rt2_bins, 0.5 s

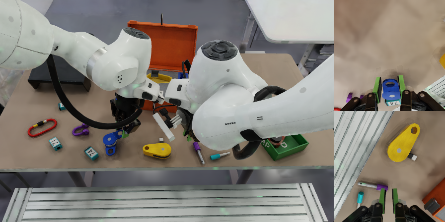R 317 -75 91, 13 8 -99, 84 53 15, 11. L 376 137 37, -15 20 -97, -80 -61 0, 29. Camera -135 12 713, 66 -3 -75, -2 -100 2

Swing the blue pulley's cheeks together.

0 121 180 122 146 99 124 244 132 131 128 129 132 167 255
